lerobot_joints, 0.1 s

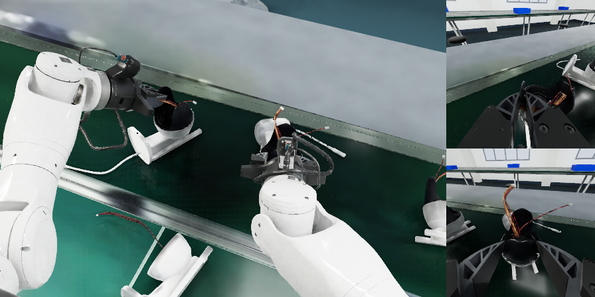R joints -41 -69 16 -79 73 17 -42, 603 27 91, 83 24 -50, 28 -96 -1, 56. L joints 48 -75 -109 -49 31 25 -60, 664 322 100, 71 -38 -59, -45 -89 3, 11. Camera 53 -79 790, 59 25 -77, 39 -92 0
{"right_j1.pos": -40.5, "right_j2.pos": -69.5, "right_j3.pos": 15.9, "right_j4.pos": -78.5, "right_j5.pos": 72.6, "right_j6.pos": 16.9, "right_j7.pos": -41.7, "right_grip.pos": 63, "left_j1.pos": 47.7, "left_j2.pos": -74.7, "left_j3.pos": -108.9, "left_j4.pos": -49.2, "left_j5.pos": 31.0, "left_j6.pos": 25.5, "left_j7.pos": -59.8, "left_grip.pos": 13}

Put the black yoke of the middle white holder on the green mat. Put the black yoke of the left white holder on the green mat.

{"right_j1.pos": -39.9, "right_j2.pos": -68.8, "right_j3.pos": 16.5, "right_j4.pos": -80.2, "right_j5.pos": 73.5, "right_j6.pos": 18.2, "right_j7.pos": -42.7, "right_grip.pos": 18, "left_j1.pos": 47.7, "left_j2.pos": -74.6, "left_j3.pos": -108.6, "left_j4.pos": -51.2, "left_j5.pos": 31.2, "left_j6.pos": 27.4, "left_j7.pos": -60.9, "left_grip.pos": 0}
